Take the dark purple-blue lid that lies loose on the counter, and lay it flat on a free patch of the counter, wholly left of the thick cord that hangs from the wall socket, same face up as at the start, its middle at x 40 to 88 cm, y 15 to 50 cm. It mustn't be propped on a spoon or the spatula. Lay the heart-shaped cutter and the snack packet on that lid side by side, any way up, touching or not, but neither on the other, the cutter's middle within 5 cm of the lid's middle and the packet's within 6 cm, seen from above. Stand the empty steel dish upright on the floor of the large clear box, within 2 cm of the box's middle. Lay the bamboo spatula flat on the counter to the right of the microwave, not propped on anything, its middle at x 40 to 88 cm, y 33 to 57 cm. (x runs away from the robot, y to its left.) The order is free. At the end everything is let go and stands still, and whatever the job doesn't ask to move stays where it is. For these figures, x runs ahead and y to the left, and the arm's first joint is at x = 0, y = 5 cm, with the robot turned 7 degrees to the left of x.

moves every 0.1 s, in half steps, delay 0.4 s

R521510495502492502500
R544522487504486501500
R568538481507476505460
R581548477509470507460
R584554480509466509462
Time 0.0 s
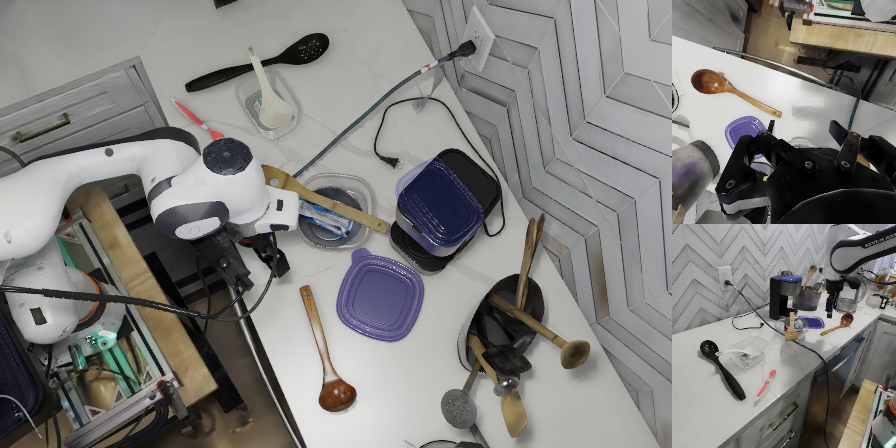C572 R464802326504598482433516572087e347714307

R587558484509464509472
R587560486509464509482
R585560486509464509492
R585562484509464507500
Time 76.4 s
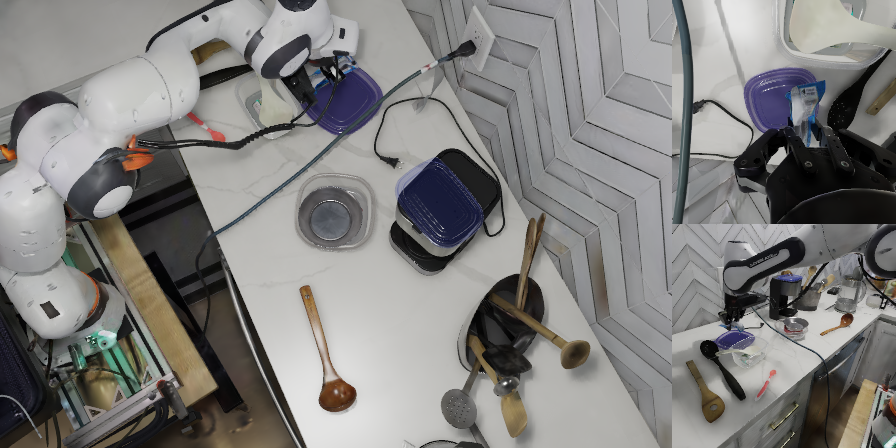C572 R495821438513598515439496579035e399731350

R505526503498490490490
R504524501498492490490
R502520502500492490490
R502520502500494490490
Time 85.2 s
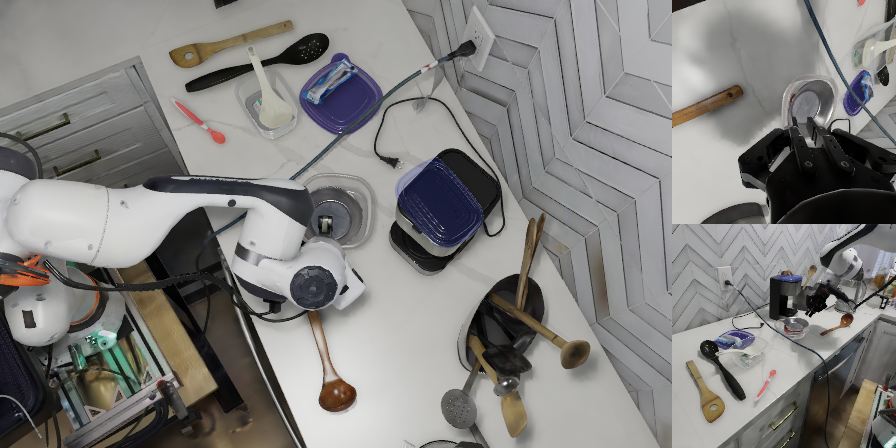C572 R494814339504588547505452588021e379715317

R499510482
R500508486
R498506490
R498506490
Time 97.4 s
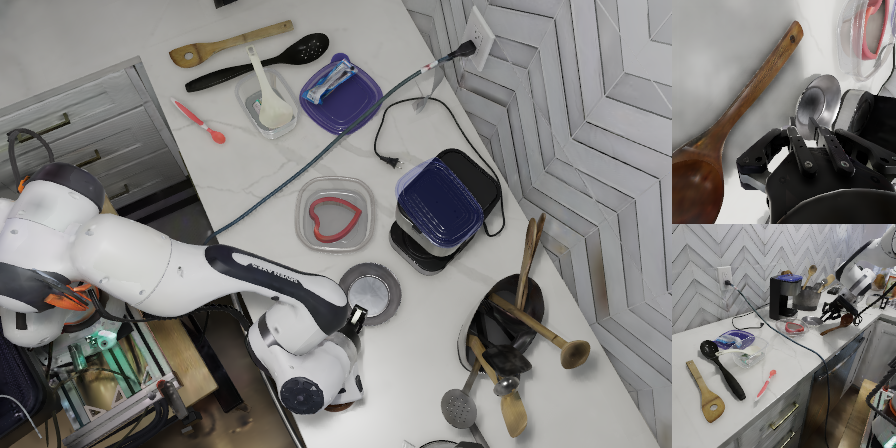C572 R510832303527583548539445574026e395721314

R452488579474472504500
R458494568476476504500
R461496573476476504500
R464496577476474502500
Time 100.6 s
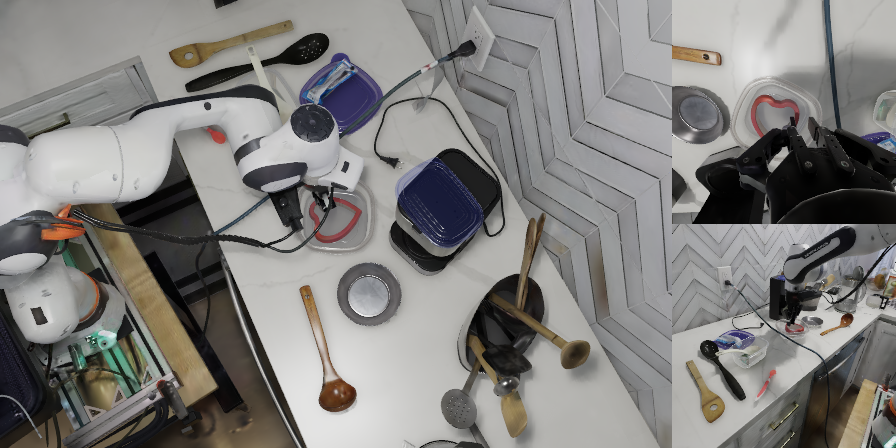C572 R489821366499600503458497591026e382717326

R505502503
hold
hold
hold
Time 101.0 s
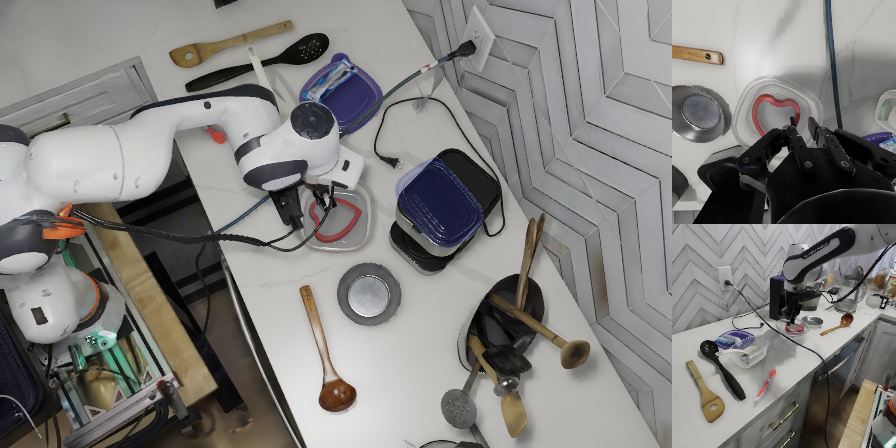C572 R490821366499600501458499591026e382717327

hold
hold
hold
R497516496
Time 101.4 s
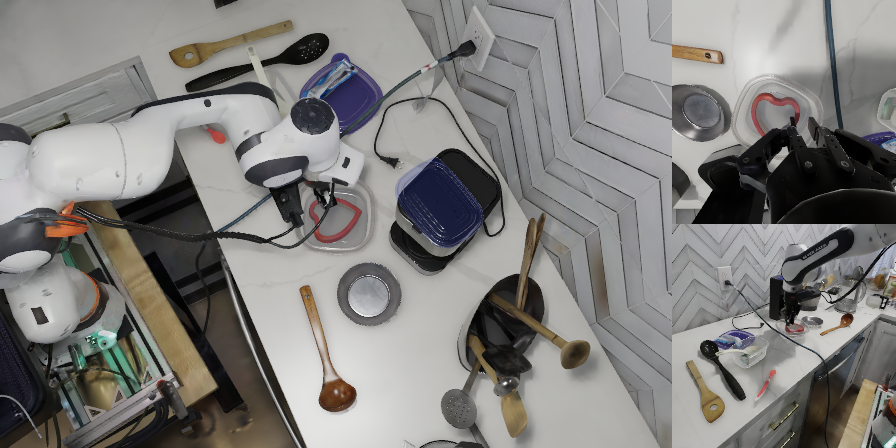C572 R490821367500600500459500591026e383717327

R497532494500502500500
R497532494
R497540496
R498540498
R498538498504502497500
R498534498
R498528498
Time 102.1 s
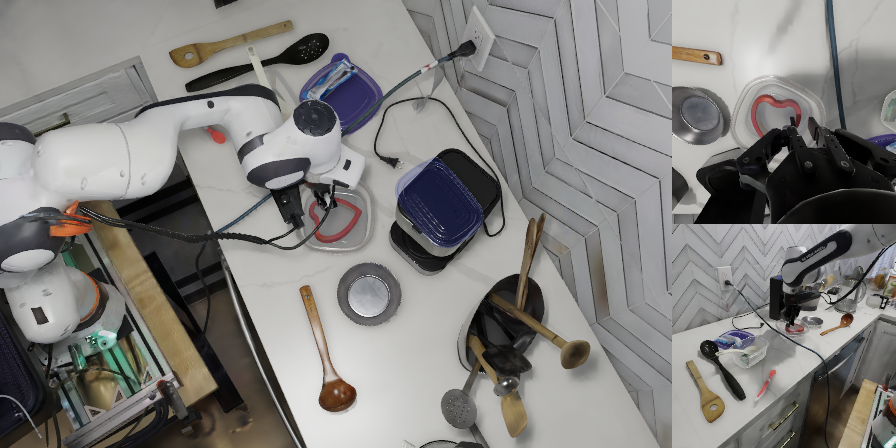C572 R490824366499600499459500591026e384717328

R496526501
R496526501
R496526501
R496524501
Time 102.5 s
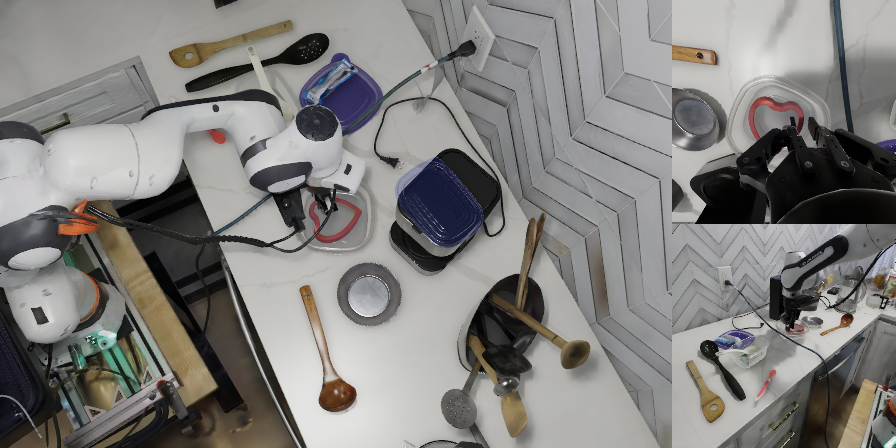C572 R490828366498600499460501591026e386718329

R496518503
R496512503
R496508503
R496506503
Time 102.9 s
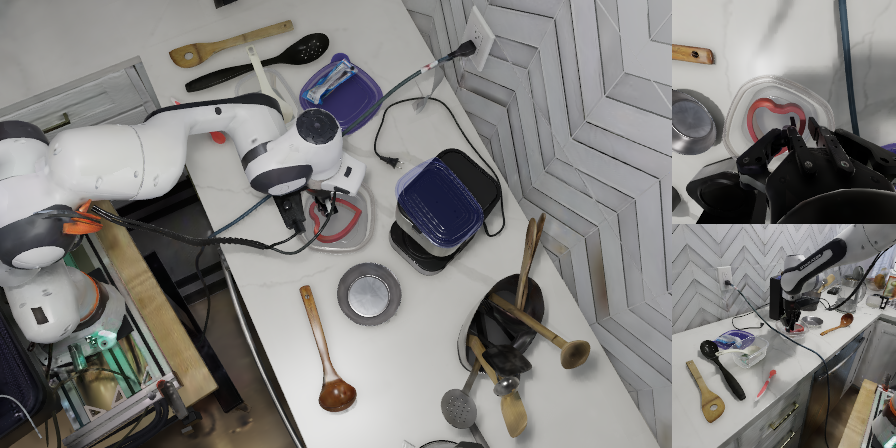C572 R490831366498600498460501591026e387718329

R494506503
R494506501
R492502501
R494498501
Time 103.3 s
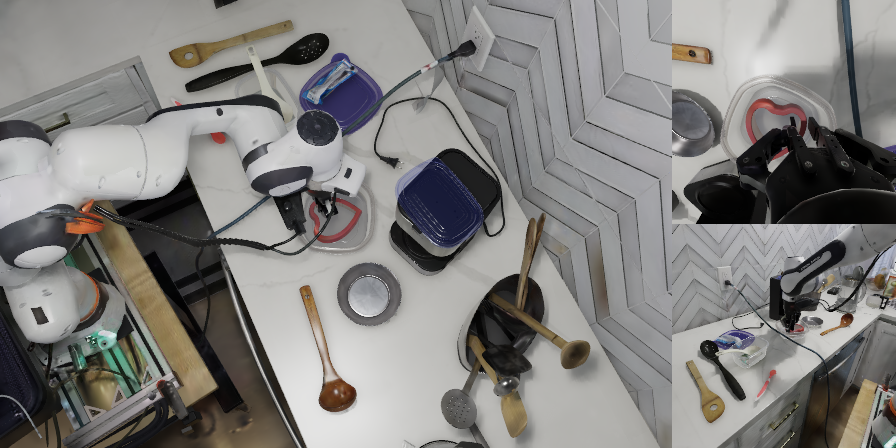C572 R490832366498600498460501591026e388719329

R494494501502500500474
R496492501500500500474
R496494499500500500477
R498496498500500500487
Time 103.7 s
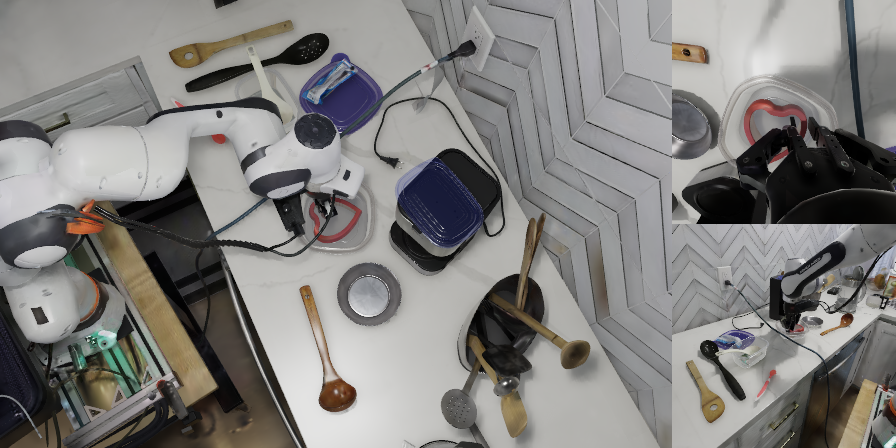C572 R490834366499600500460500592026e388719329

R498498500500500500487
R500500500500500500487
hold
hold
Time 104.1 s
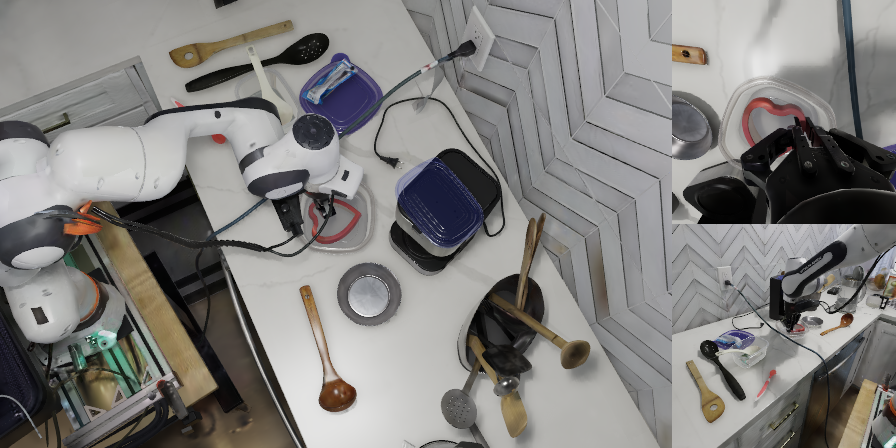C572 R490833366500600500461500592013e387718329

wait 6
R503480506
R506460511
R506424523500492500490
R501394534498486502490
R482376554498470502490
R466368568498456502490
R453380587498446502490
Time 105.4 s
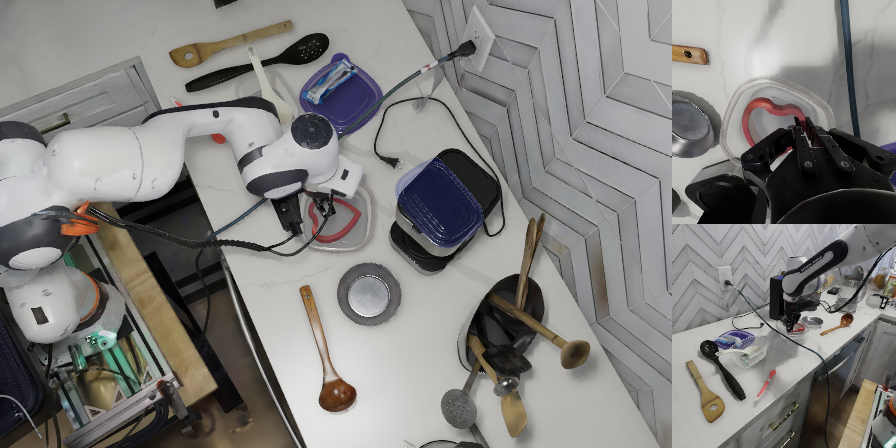C572 R490831367500600501460500592013e386718328

R447392600496442503490
R455420598496446501490
R467442595496452501490
R476458587494456503490
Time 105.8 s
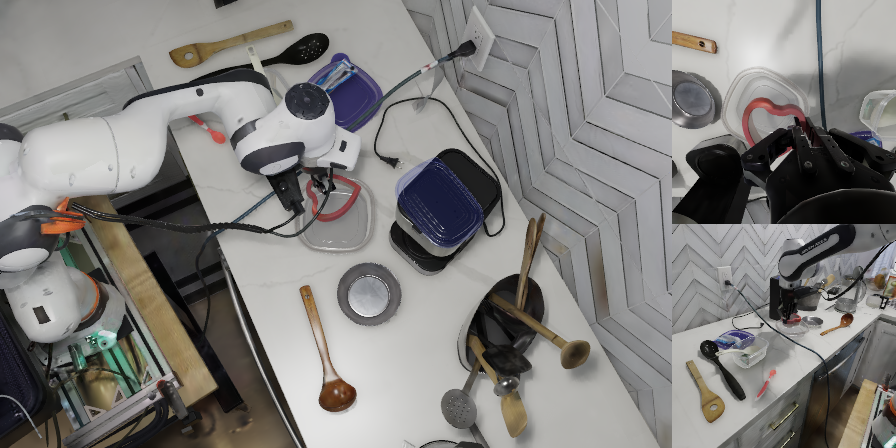C572 R488815375501600502449499586013e381716327

R489474556494468503490
R500484561494470503490
R508494572494468503490
R510498588494464503490
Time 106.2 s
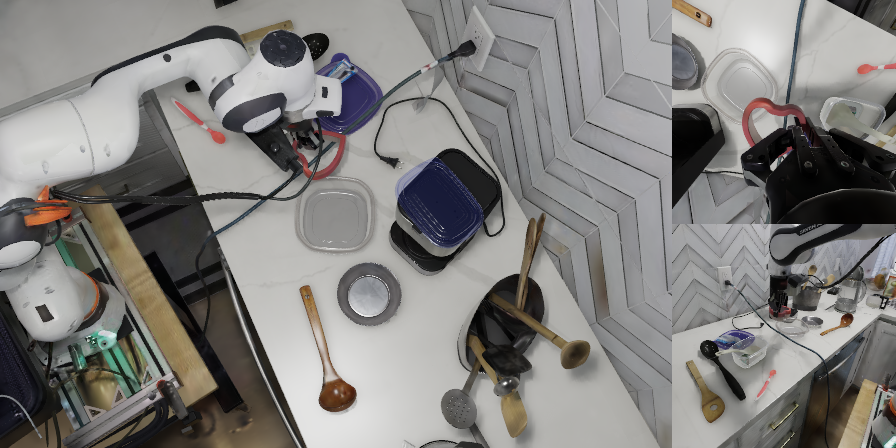C572 R480802390501600503429499570013e377715328

R512502573494472503490
R522514573494470501490
R532524574494468501490
R540530583494462501490
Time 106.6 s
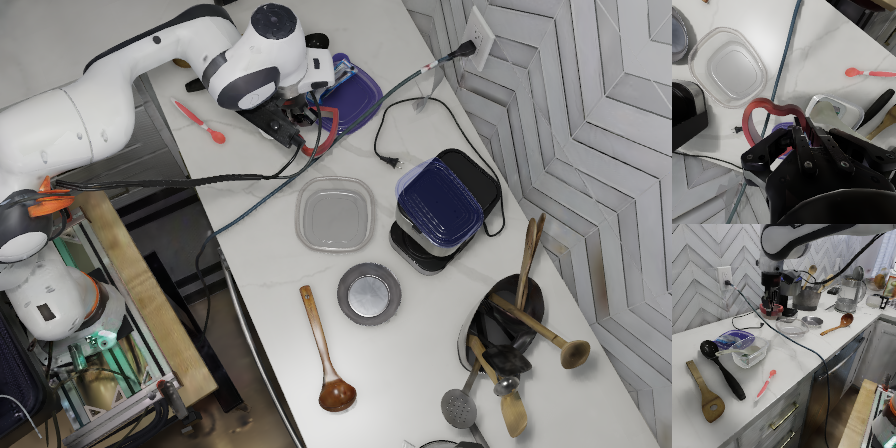C572 R477799400501600503419499559013e378716330

R537526565494470501490
R548538559492470501490
R559548553492468499490
R567558554494462499490
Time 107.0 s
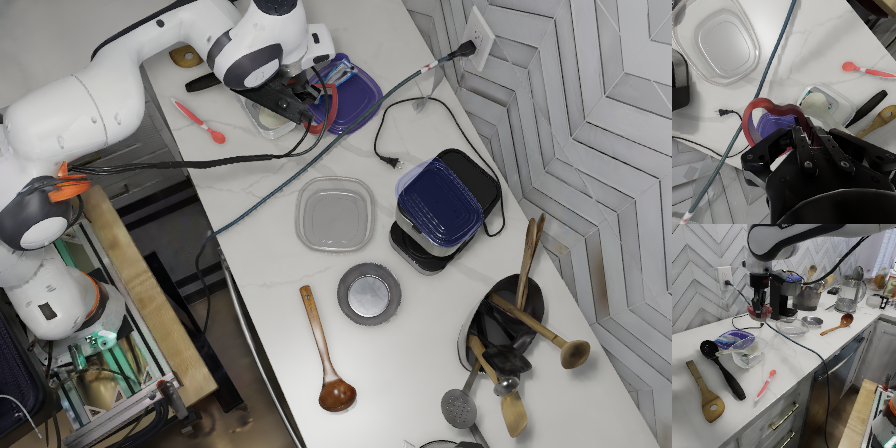C572 R477800411500600503412499547013e382718335

R558548543494470499490
R565556536494470499490
R572562529496468499490
R573566525495466497490
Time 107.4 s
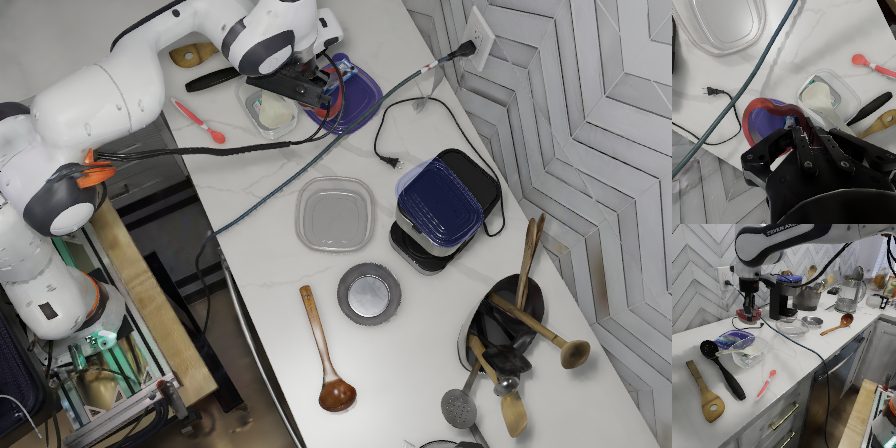C572 R481805419499600502406499534013e389722341

R570572519497470496490
R563572512497474496490
R550558508498480498490
R537548506498486498490
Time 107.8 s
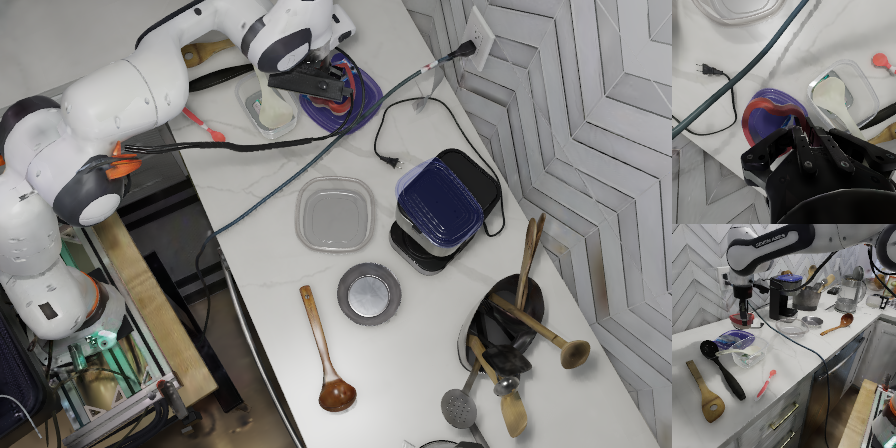C572 R487813424498600501402498520013e396727346

R528540508498490498490
R521530507497494496490
R519528505497494496490
R517528505497496496490
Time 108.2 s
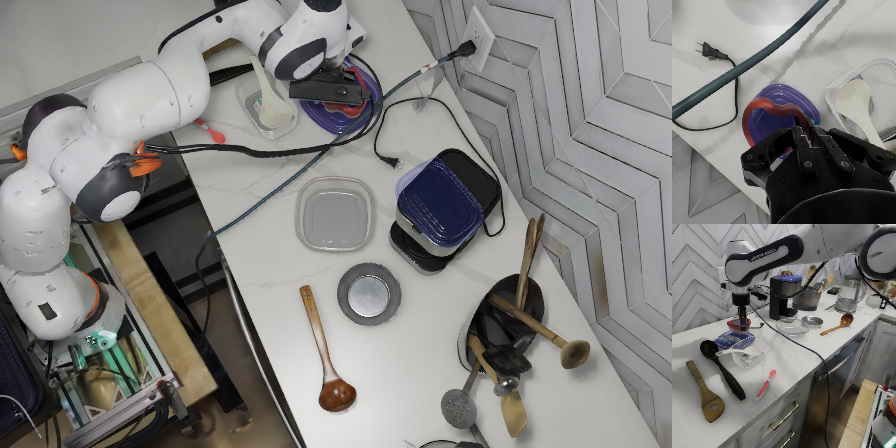C572 R493822425498600501400498509013e402732349

R517530503
R514528502
R514528500
R512530500
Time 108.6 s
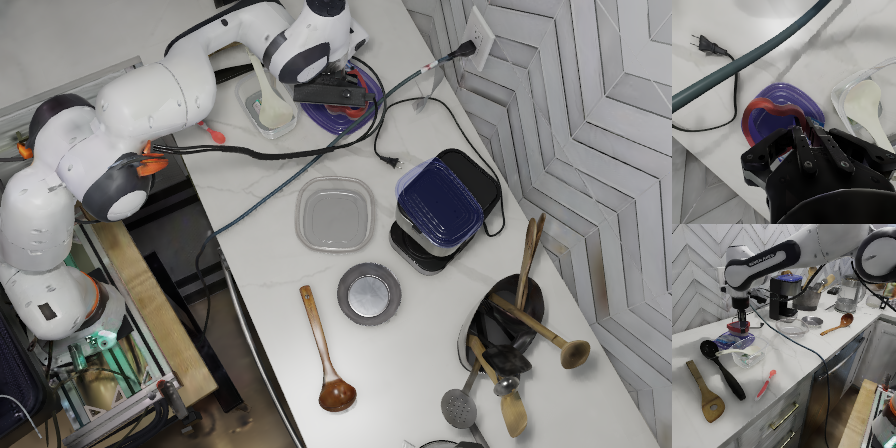C572 R494826426499600501400498508013e403734350

R512530500
R512530498
R510526498
R510520496
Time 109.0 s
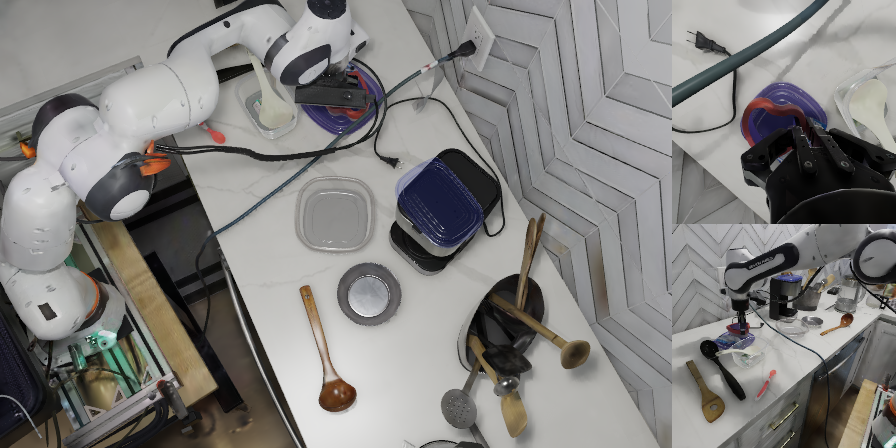C572 R494828426499600501400499508013e404735350

R510516496
R508514497
R508514497
R504510499
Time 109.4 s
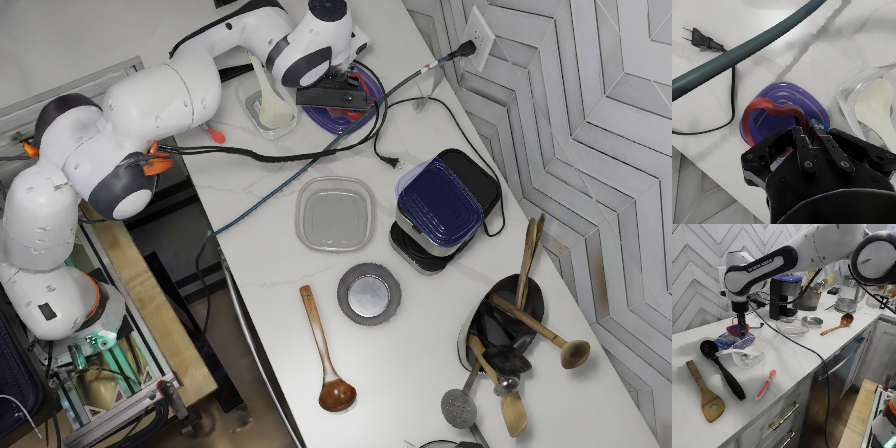C572 R495830426499600501400499508013e405735351

R504506499
hold
hold
hold
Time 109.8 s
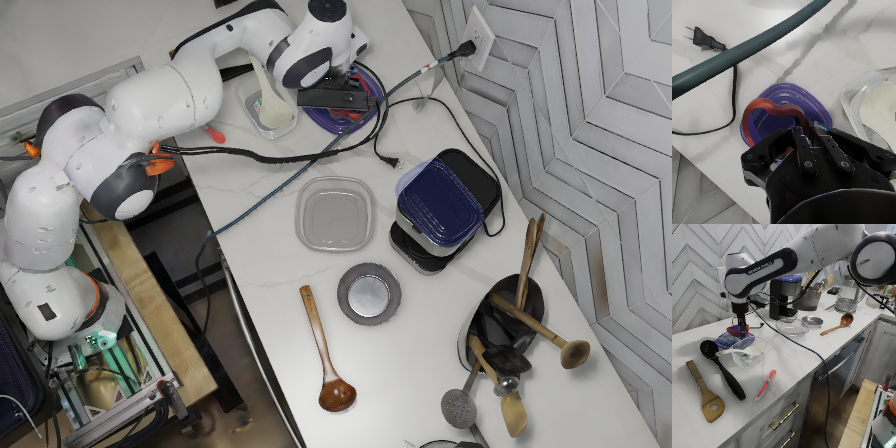C572 R496831426500600500400500506013e405736351

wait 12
R498500500500500500514
R498500500500500500513
R498500500500500500513
R498500500500500500506
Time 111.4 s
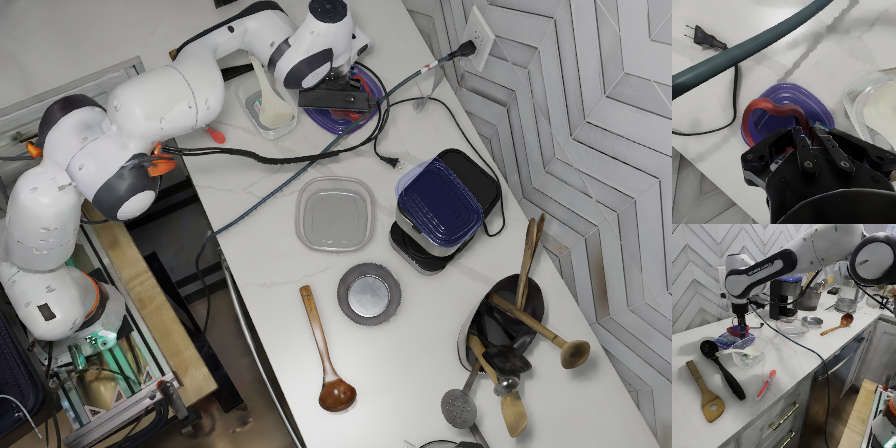C572 R496832426500600500400500506013e406736351

hold
hold
hold
hold
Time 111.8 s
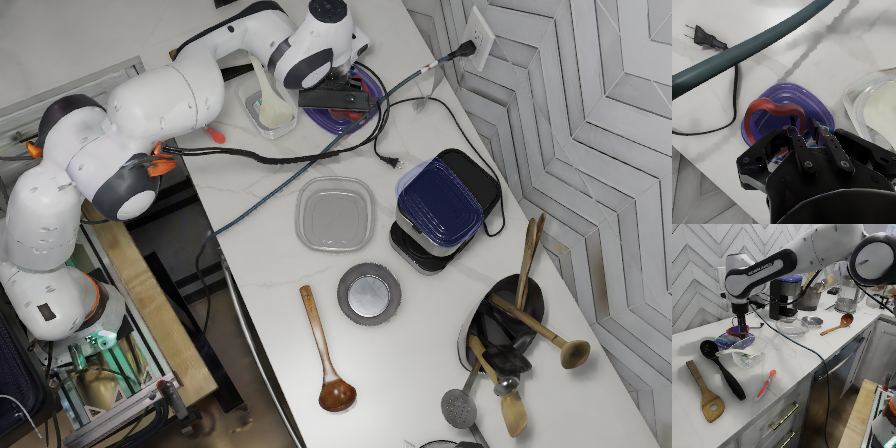C572 R496832426500600500400500506026e406736351

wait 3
R498474498
R498448498
R487416468499498496500
R474396437499496492500
R468406412498496490500
R462428391498494488500
R460450381496494488500
R468474402498494490500
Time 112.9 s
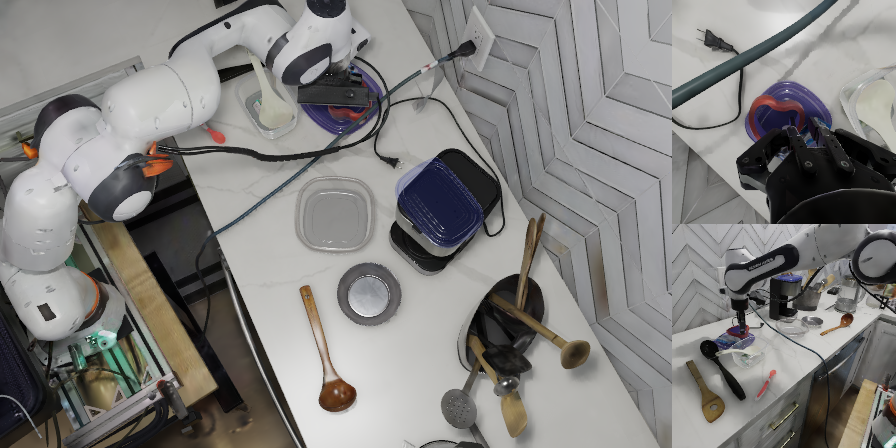C572 R497825426502600501400502506027e404734349

R472486403498494490500
R478490402500494488500
R481490394500492488500
R483490409500494490500
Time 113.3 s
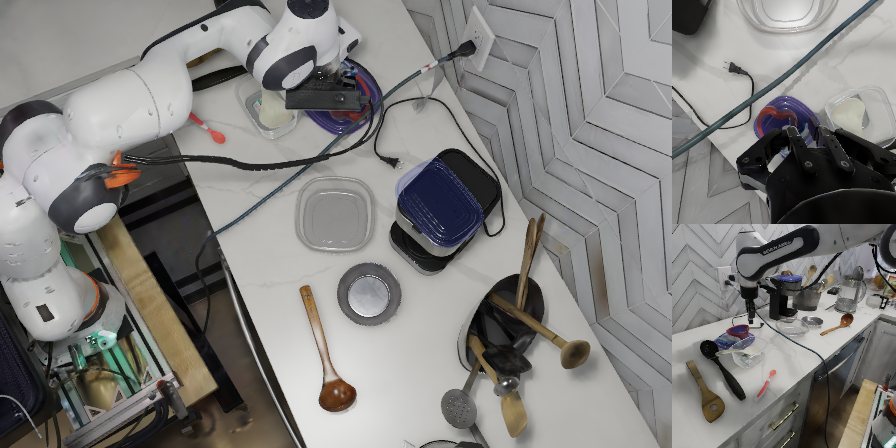C572 R493813414507600500400507505027e395725342

R485490407500494488500
R489492405500494488500
R489494396500492486500
R490496412500494488500
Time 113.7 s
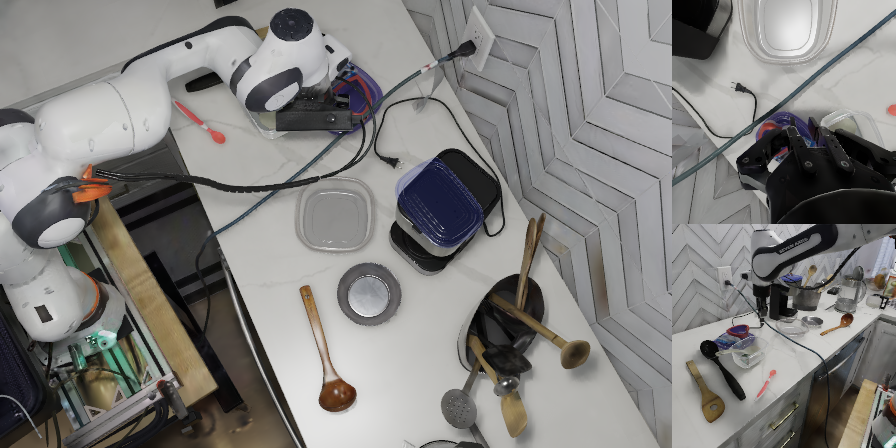C572 R491811402512599500401512504027e387720335

R491498408500494488500
R493500406502492488500
R496502397502492486500
R496500414500494488500
